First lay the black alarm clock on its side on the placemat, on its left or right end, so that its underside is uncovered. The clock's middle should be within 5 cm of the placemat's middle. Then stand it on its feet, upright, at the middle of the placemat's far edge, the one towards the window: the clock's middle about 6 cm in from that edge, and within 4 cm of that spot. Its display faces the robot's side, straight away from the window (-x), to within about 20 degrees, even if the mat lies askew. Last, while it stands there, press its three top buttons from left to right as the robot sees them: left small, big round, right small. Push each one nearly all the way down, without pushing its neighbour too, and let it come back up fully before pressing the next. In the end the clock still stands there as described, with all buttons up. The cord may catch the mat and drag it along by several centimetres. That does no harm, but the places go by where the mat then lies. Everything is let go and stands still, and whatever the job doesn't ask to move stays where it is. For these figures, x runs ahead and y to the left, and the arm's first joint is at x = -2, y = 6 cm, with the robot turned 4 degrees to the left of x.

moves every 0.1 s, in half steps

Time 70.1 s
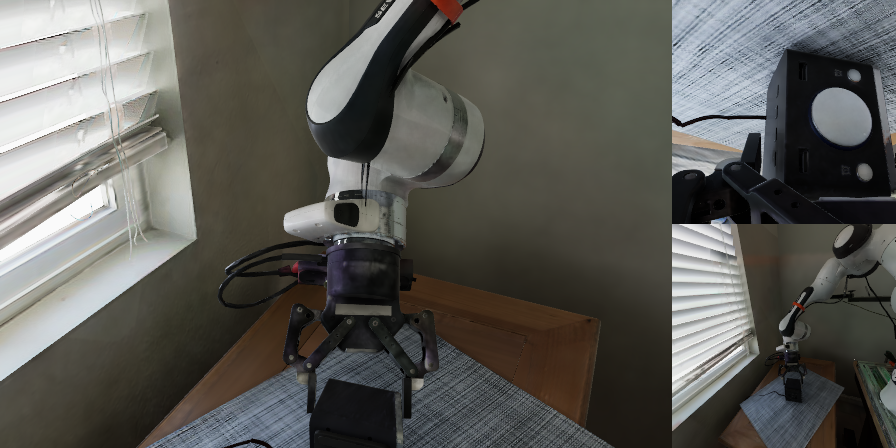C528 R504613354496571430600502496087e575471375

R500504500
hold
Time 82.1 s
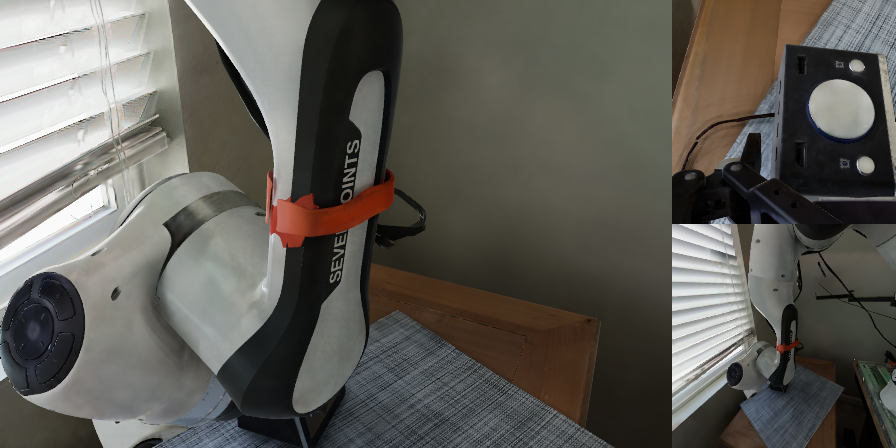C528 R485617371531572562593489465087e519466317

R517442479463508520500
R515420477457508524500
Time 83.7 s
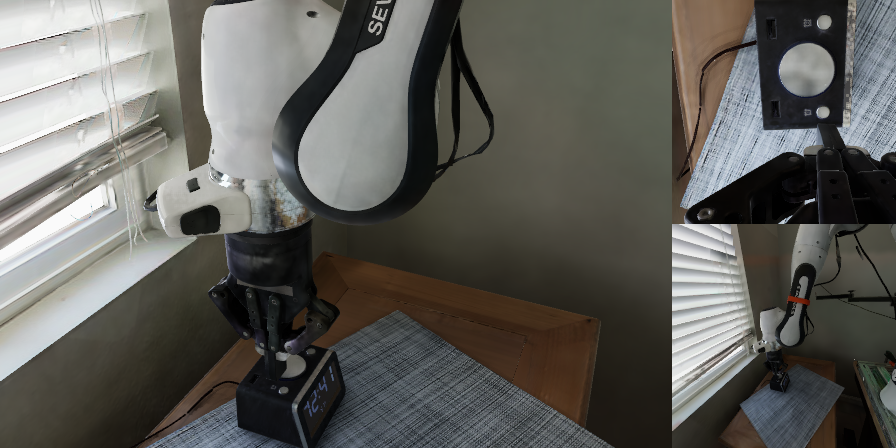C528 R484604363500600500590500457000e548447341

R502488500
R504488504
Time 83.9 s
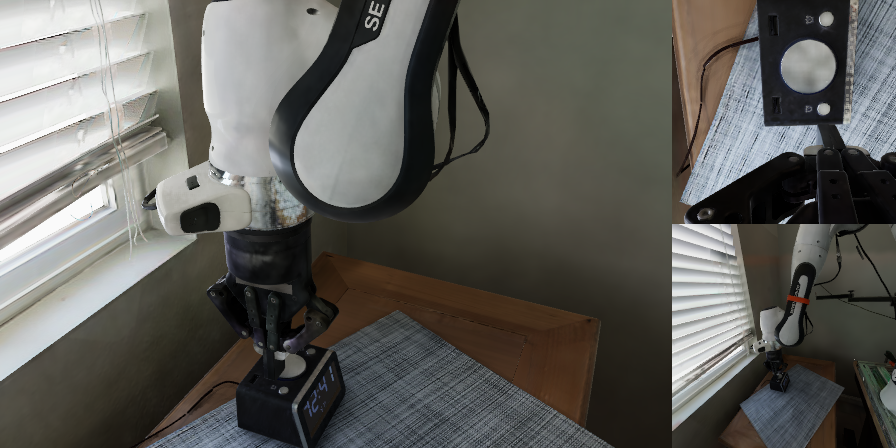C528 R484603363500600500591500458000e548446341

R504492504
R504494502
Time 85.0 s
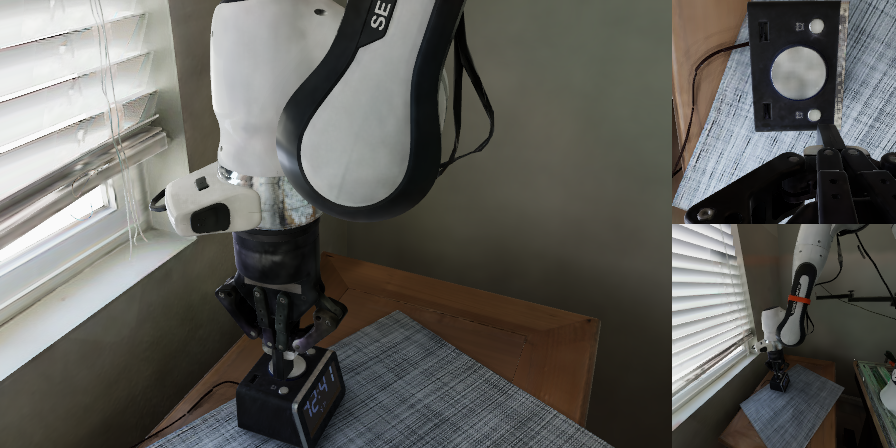C528 R487604363501600499591499459000e548446342

R490548506
R484542509
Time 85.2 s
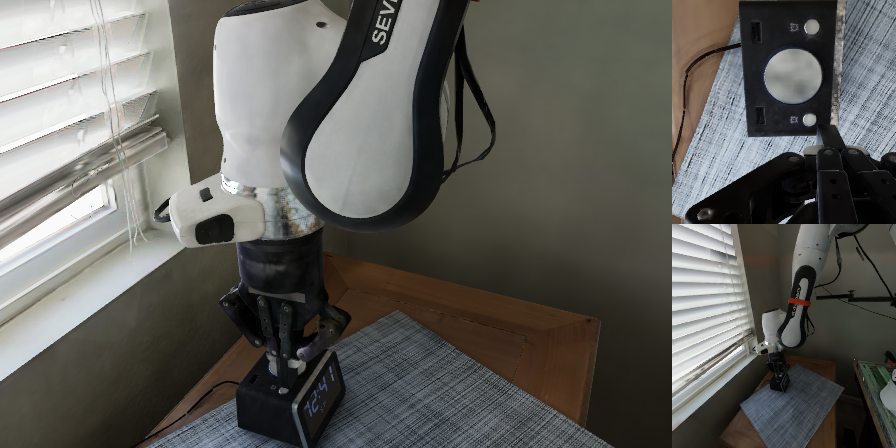C528 R487606363502600499591498459000e547448342

R480540511
R480538511
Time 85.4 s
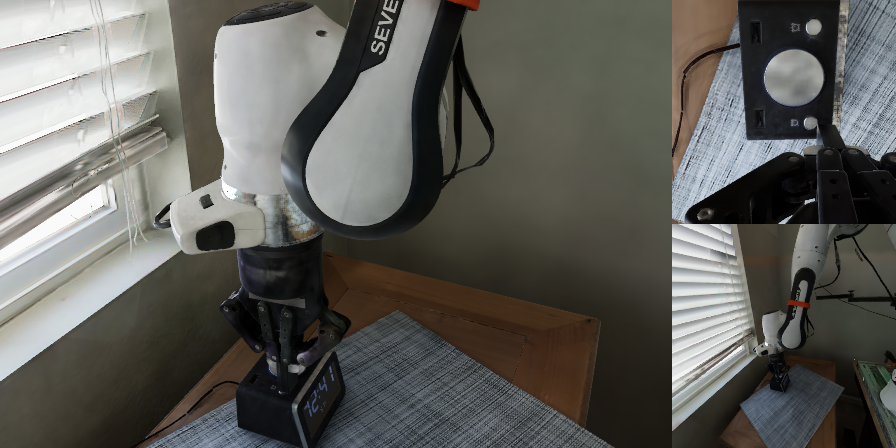C528 R487608363502600499592498460000e547449343

R482540511
R482540509
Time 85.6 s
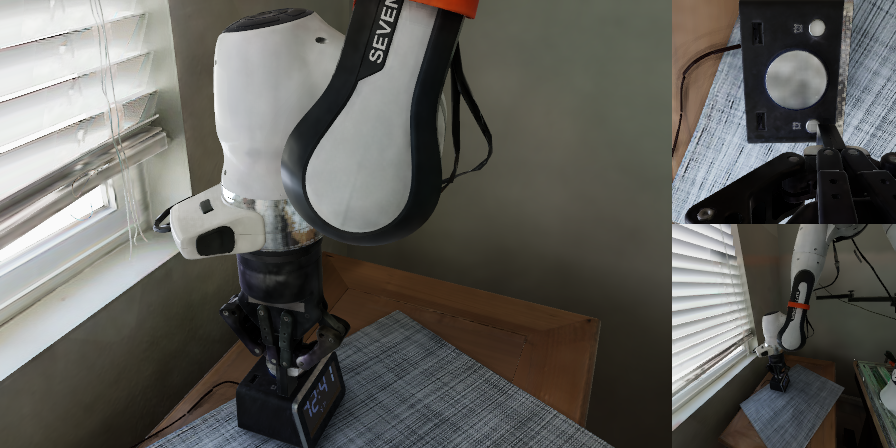C528 R487609363502600499592498460000e546450343

R482542509
R482542509
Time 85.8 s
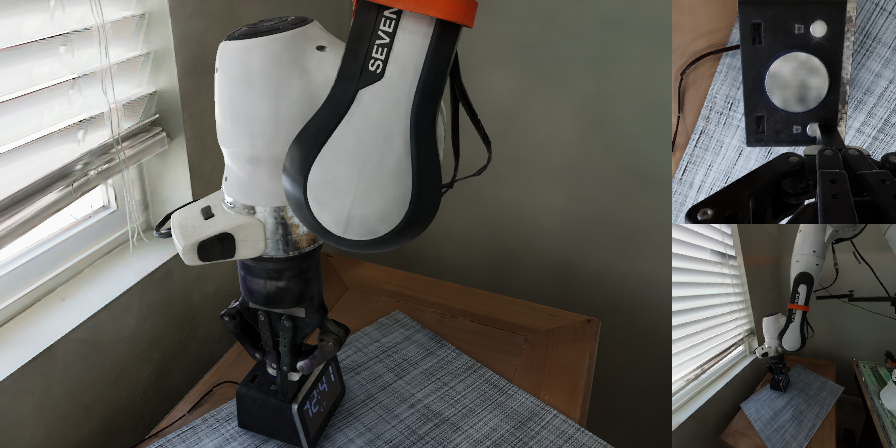C528 R487610363502600499592498461000e545450344

R482538509
R484534509
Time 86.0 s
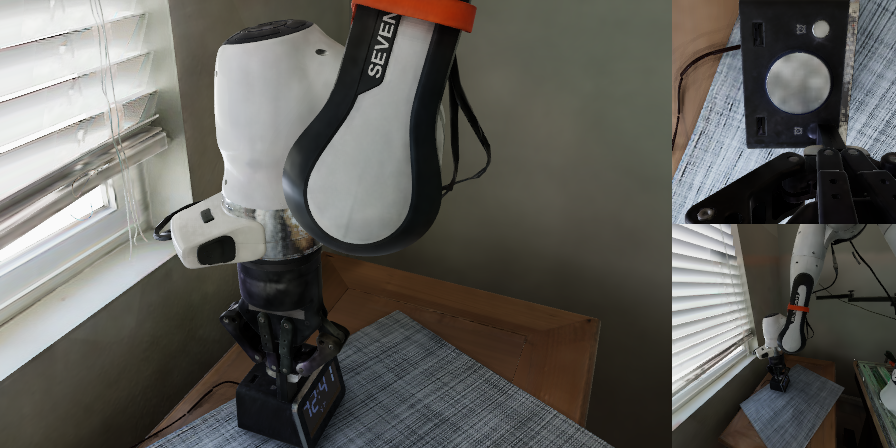C528 R487611363502600499592498461000e545451344

R484498509
R484462507
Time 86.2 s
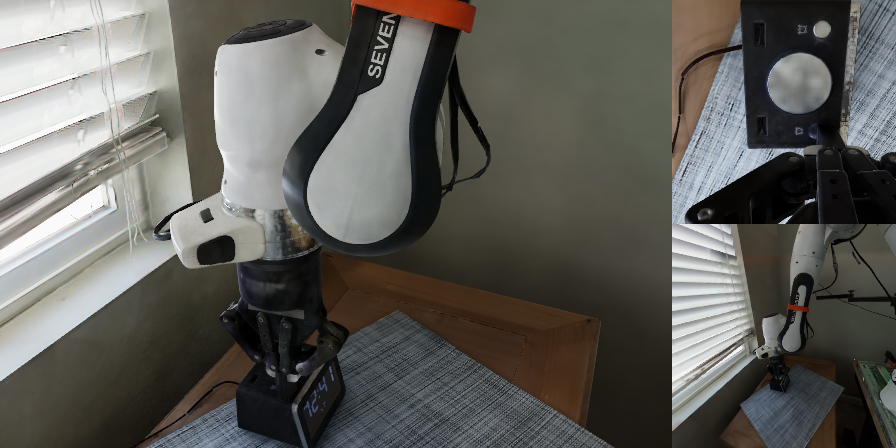C528 R487610363501600499592498461000e545450344

R489460529
R500466552
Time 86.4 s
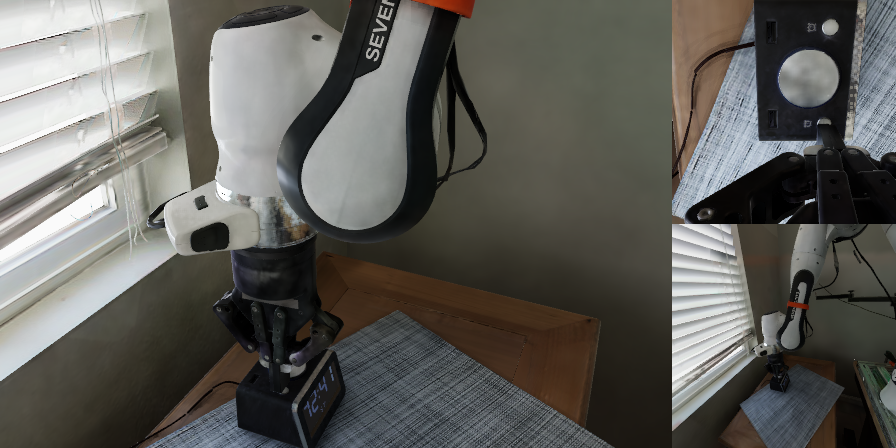C528 R485607365500600499592500461000e547449344

R513486561
R517506559
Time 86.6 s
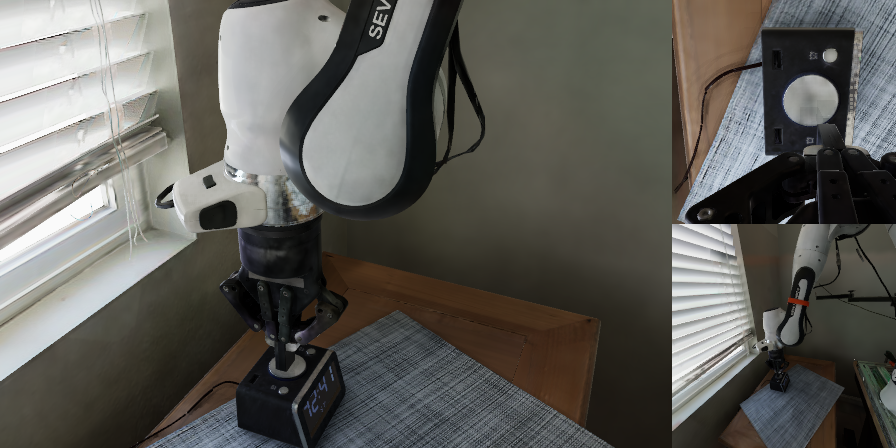C528 R486605368500600500592500460000e549448344

R510522538
R499530520
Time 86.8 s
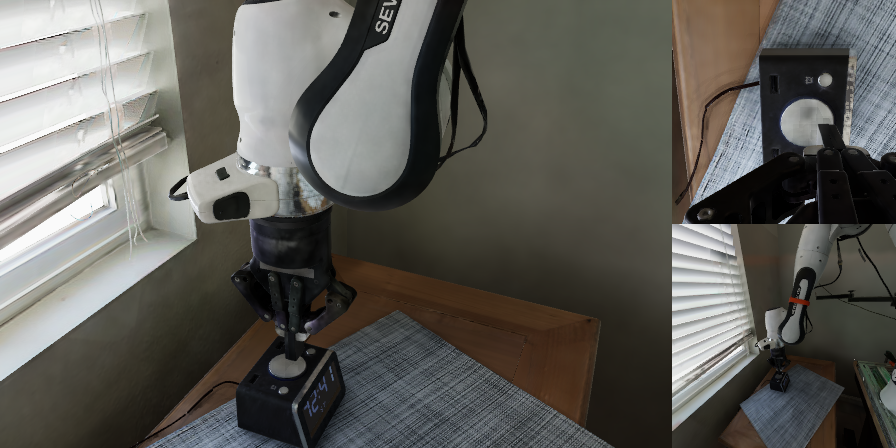C528 R489605372500600500592500460000e550448346

R492534508
R488538505
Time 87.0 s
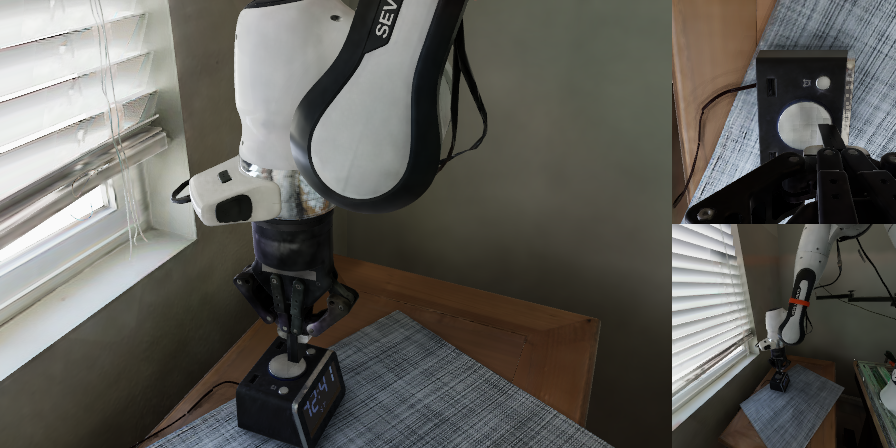C528 R489606372501600500592499460000e550449346

R488540507
R486540509
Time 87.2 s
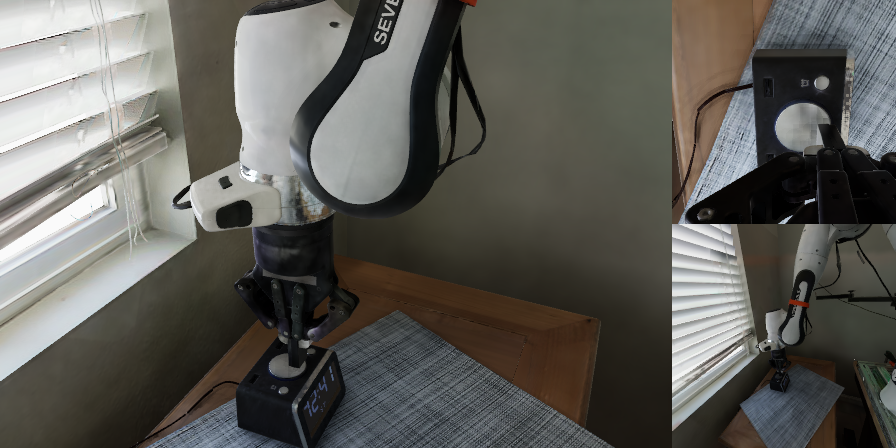C528 R489607372501600499591499460000e549450347

R484540511
R484542511
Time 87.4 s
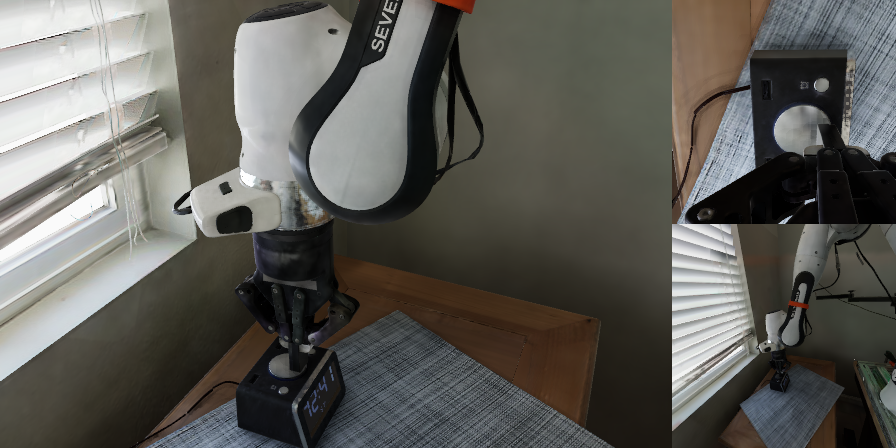C528 R490608372502600499591498460000e549450347

R484542511
R484542511
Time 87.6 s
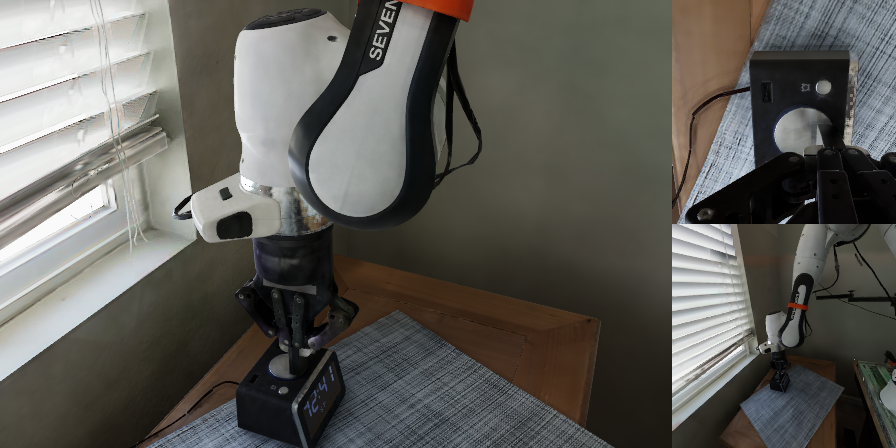C528 R489610372502600499592498460000e548451348

R484538511
R484536511
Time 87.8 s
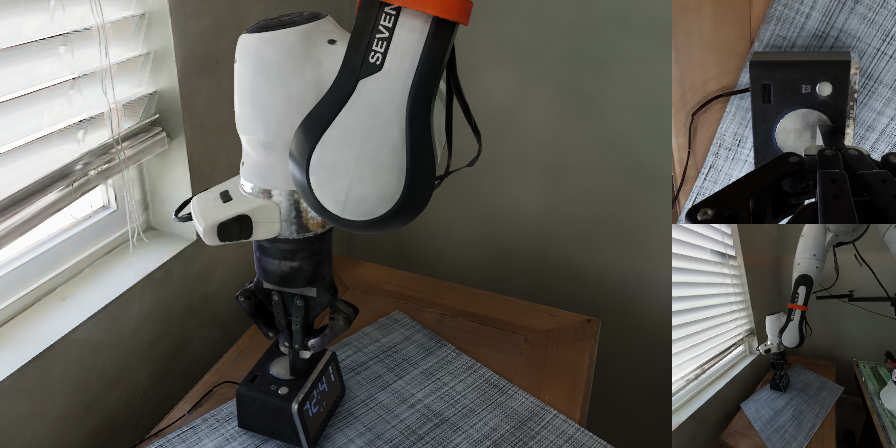C528 R489610372502600499592498460000e547452348

R484498511
R484462511
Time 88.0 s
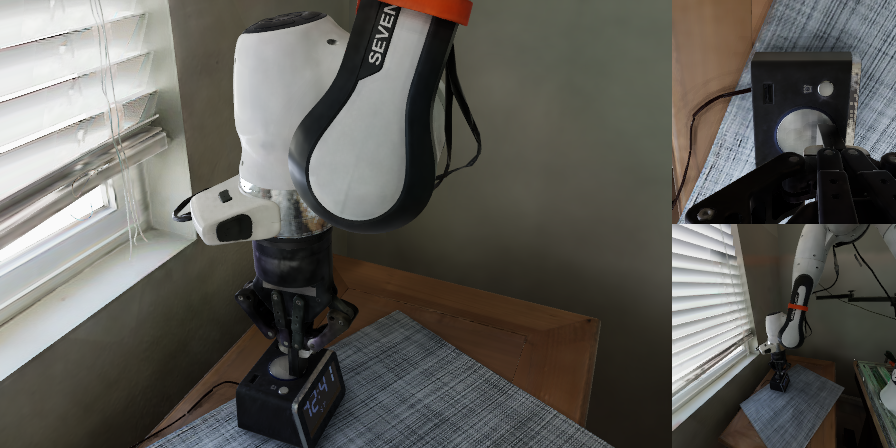C528 R489610372501600499592498460000e548451348

R484462533
R489468557
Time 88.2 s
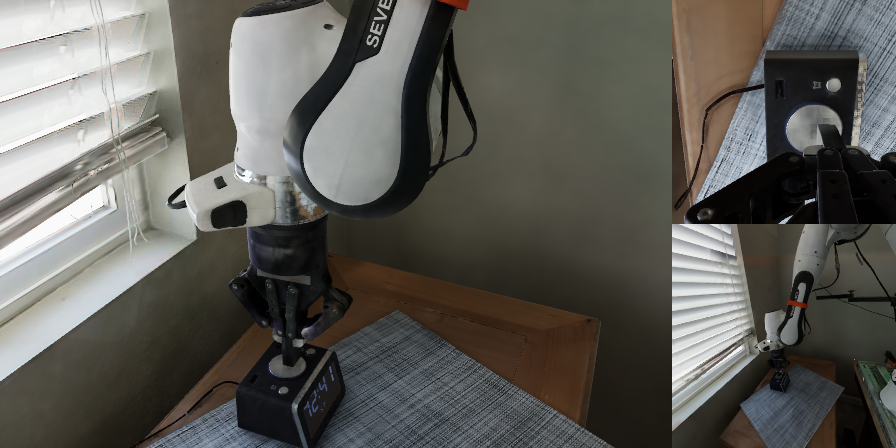C528 R488607374500600500592500460000e549450347

R517488557
R538508550
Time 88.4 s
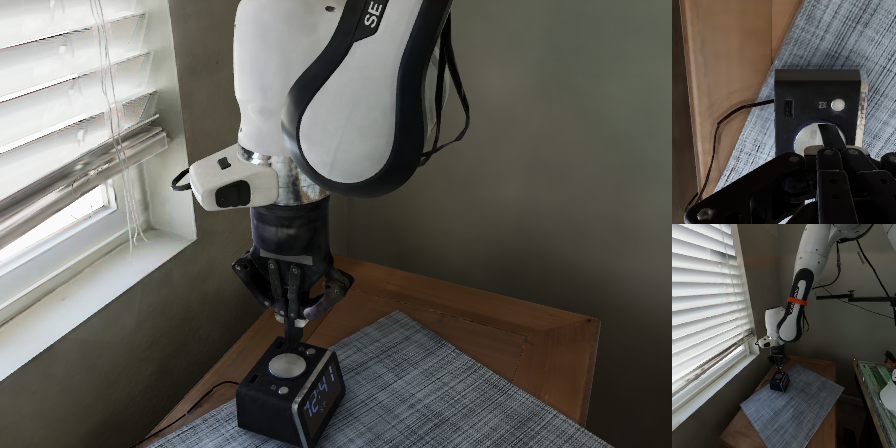C528 R489605378500600500592500460000e551449348

R533524528
R521530511
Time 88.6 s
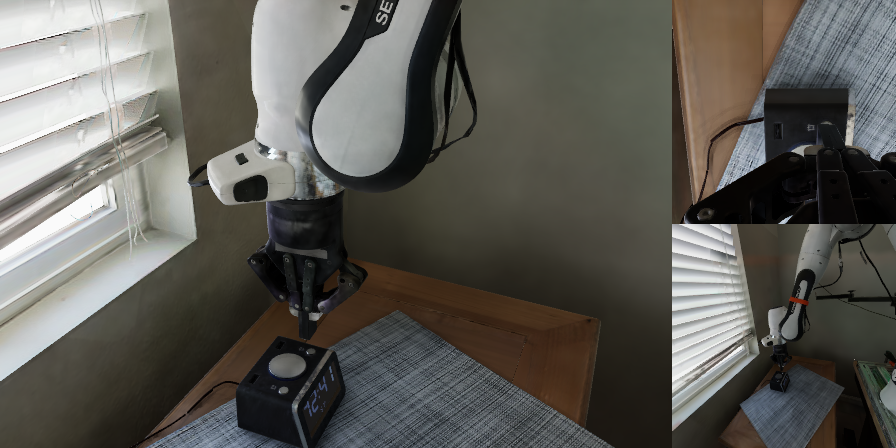C528 R492605381501600500591499460000e553449349

R506534502
R496536498
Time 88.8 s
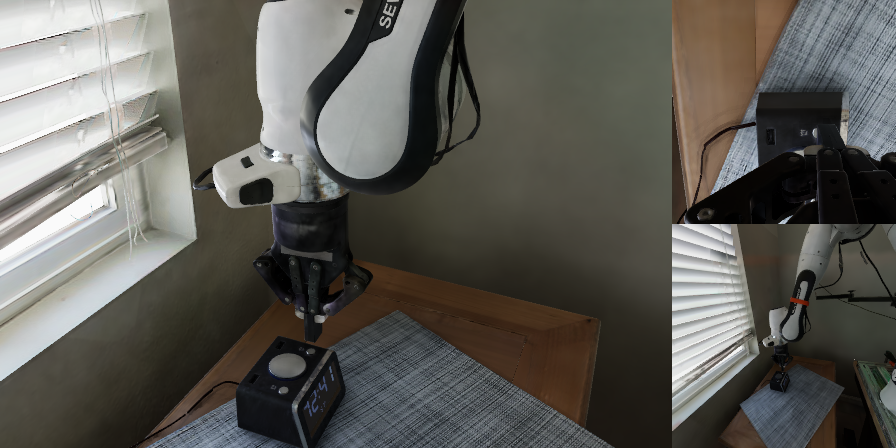C528 R493606380501600499591498460000e553450350

R494538500
R490538504
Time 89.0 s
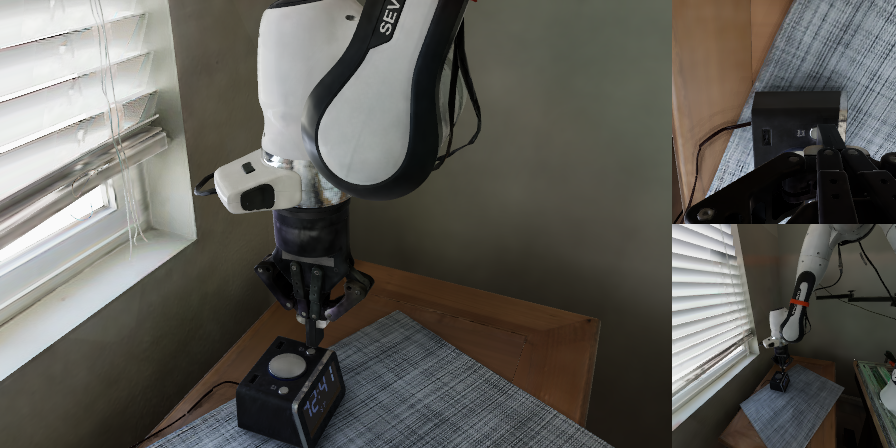C528 R494607380502600499591498460000e552450350

R490538506
R488540509
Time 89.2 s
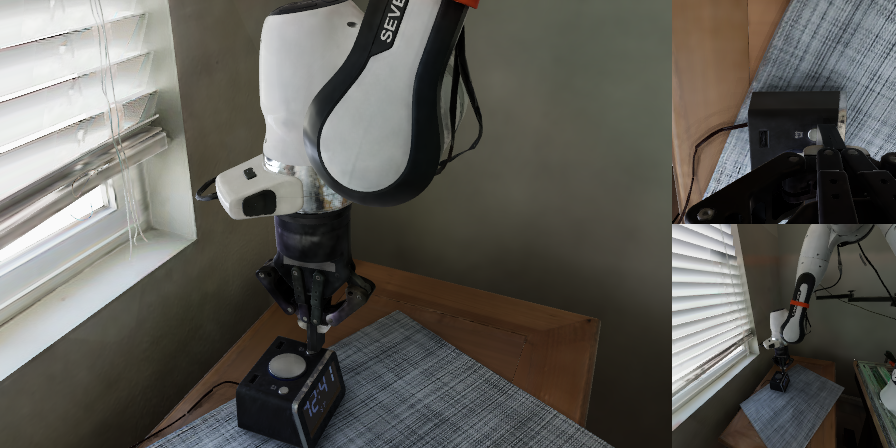C528 R494609379502600498591498460000e552451351

R486540511
R486542511
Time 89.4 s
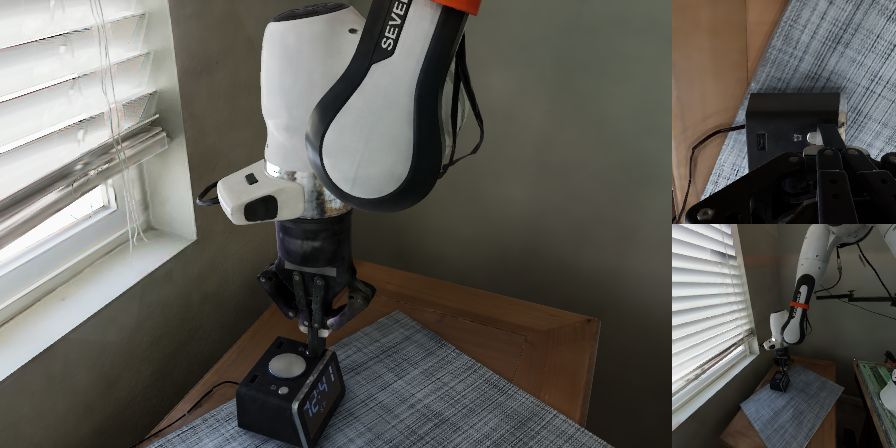C528 R494610379502600498592498460000e551452351

R485538513
R484536511
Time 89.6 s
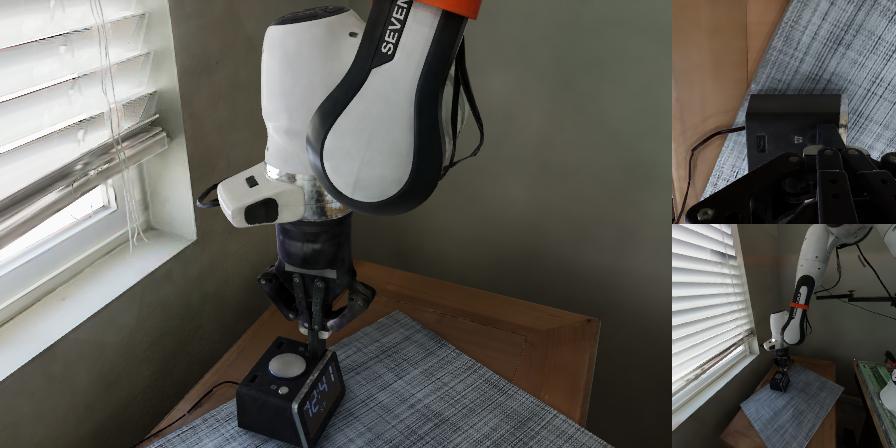C528 R494611380502600499592498460000e551452351

R484498511
R486462511
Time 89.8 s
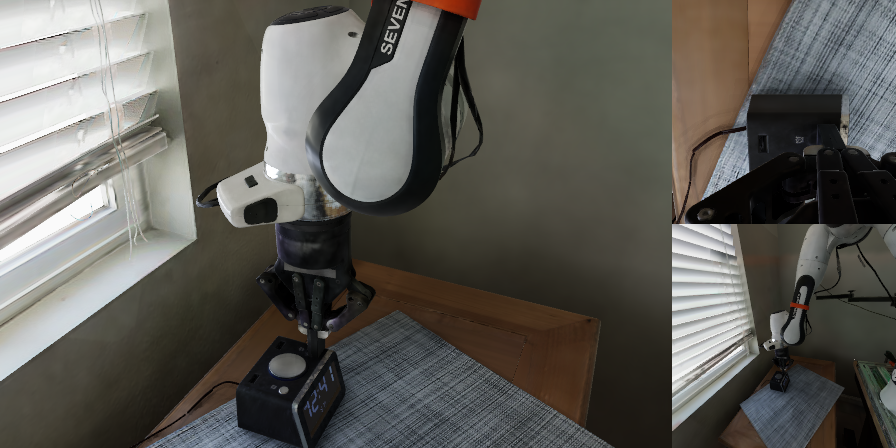C528 R494610380501600499592498460000e551452351

R486428509
R492400508
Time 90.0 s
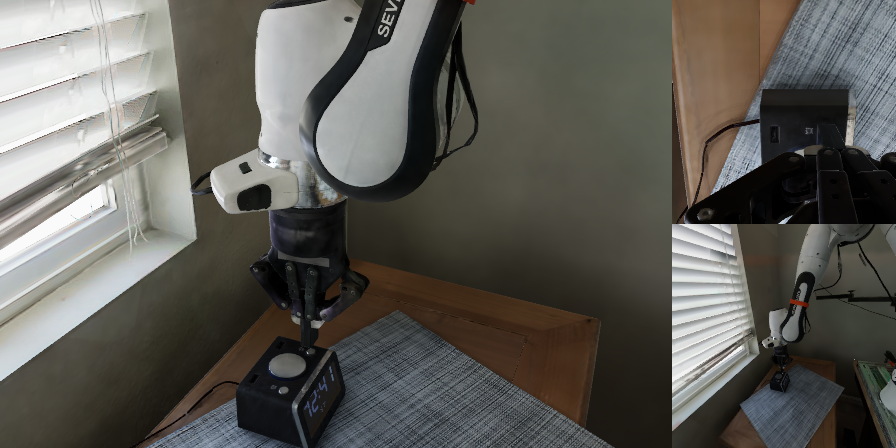C528 R492607380500600499592499460000e552451350

R502384506502500500540
R510378502502500500540
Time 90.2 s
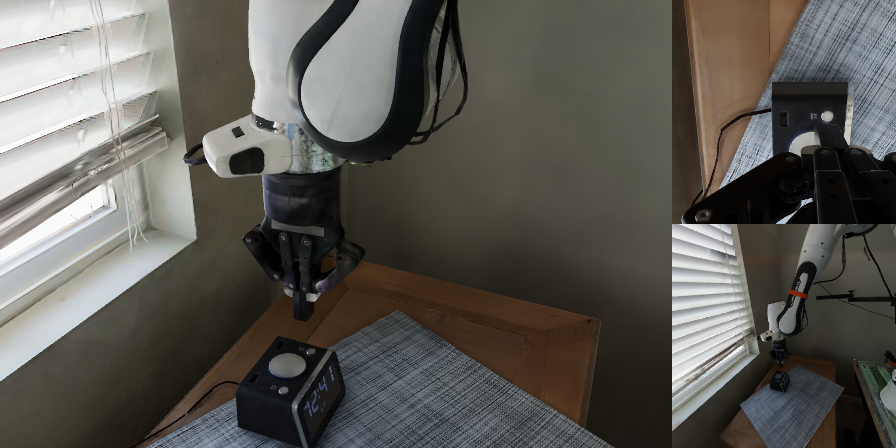C528 R491599381500600499592500460003e556446348

R514398497502500498540
R514418495502500498540
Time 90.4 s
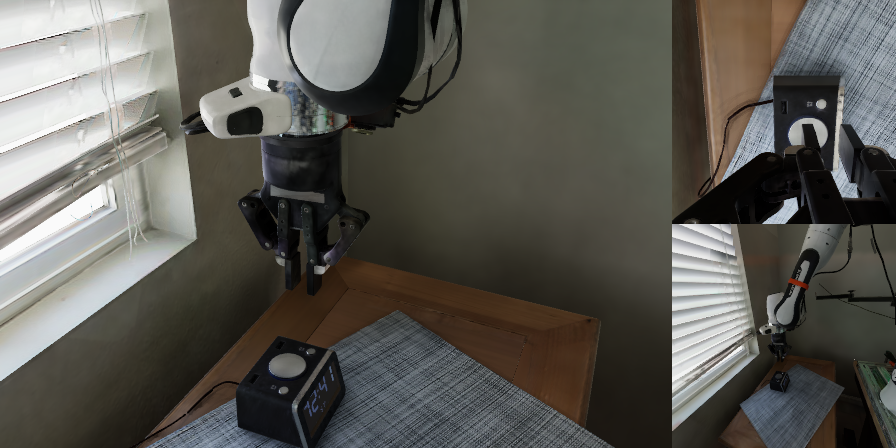C528 R491589381500600500592500460025e560440342

R512452495502500498540
R510478498500500500540
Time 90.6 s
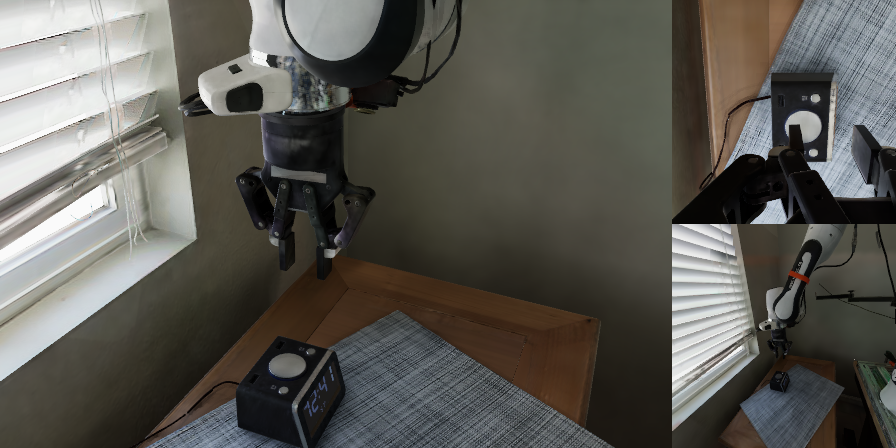C528 R491585381500600500592500460038e562438339

R506496498500500500540
R504502500498500500540
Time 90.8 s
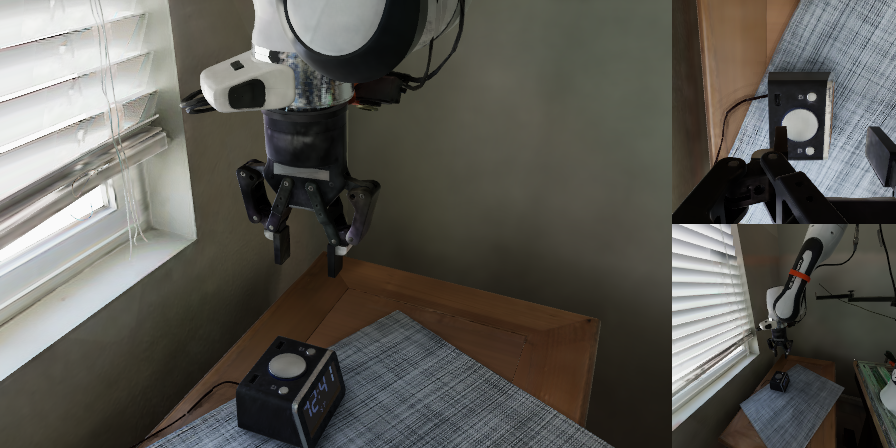C528 R492584380501600500592500460059e563437338

R500502502500500500532
R498500504500500502524
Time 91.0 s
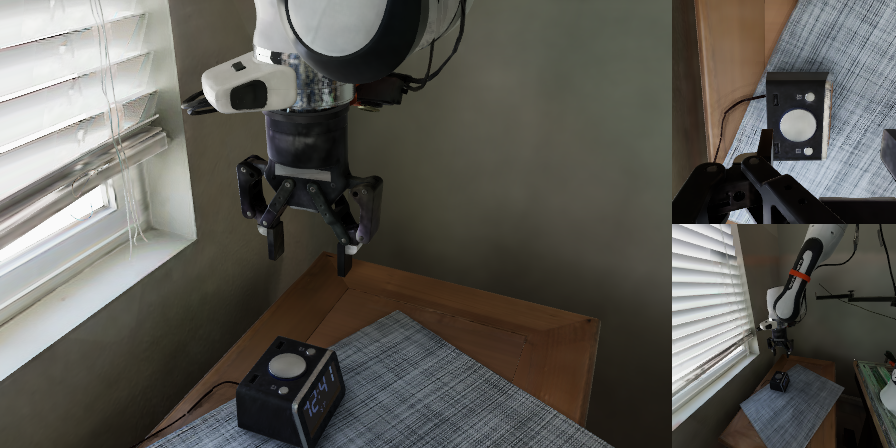C528 R492585380501600500592499460077e563437338

R498500504500500502515
R498500502500500502506
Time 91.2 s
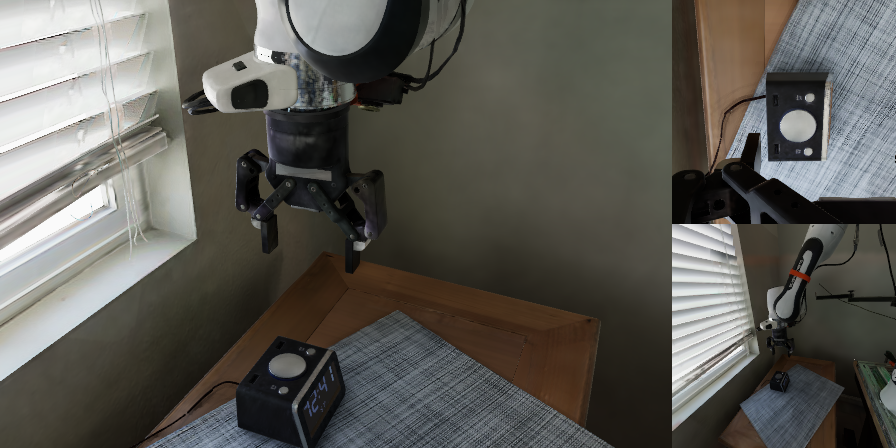C528 R493585381500600500592499460087e563437338

R496502502
R496502500
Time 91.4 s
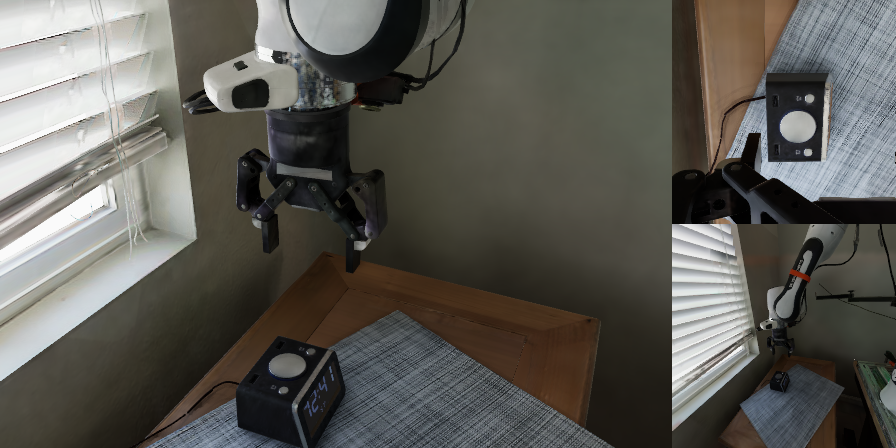C528 R493584381500600500592500460087e563437338

R496502500
R496502500
R496502500
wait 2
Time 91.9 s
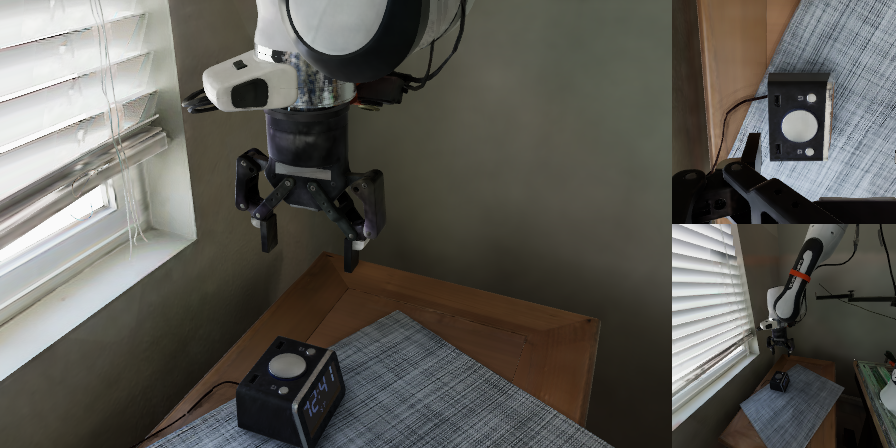C528 R492584381500600500592500460087e563437338

hold
hold
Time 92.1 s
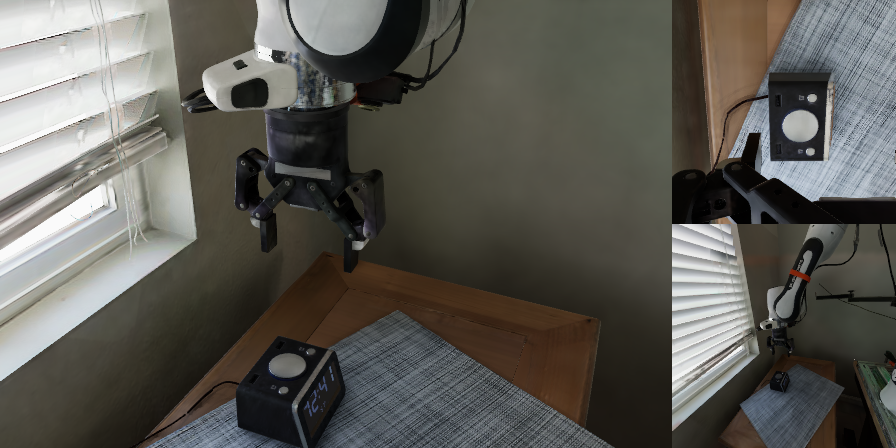C528 R492584381500600500592500460087e563437338

hold
hold
